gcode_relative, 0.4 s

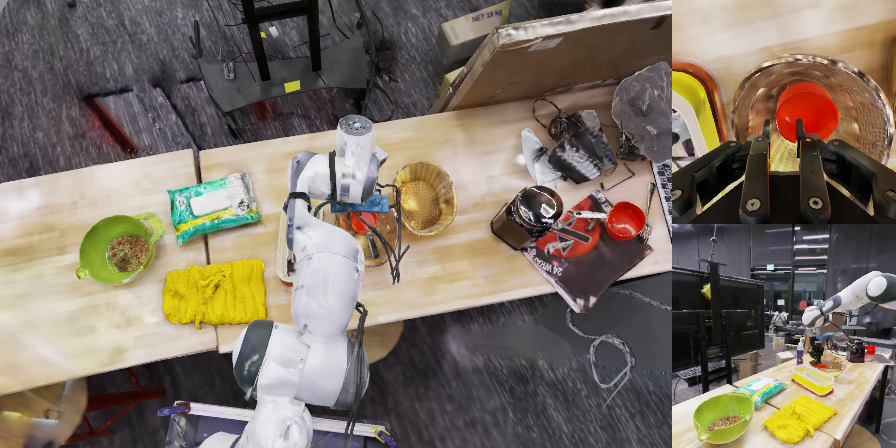R 634 -153 81, -20 -5 -98, 7 -100 3, 23. Camera 244 -139 1216, 29 3 -96, 9 -100 0

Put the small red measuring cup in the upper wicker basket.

G91 G1 X4.2 Y1.9 Z62.5 A-0.2 B0.1 C-0.1 S52.5
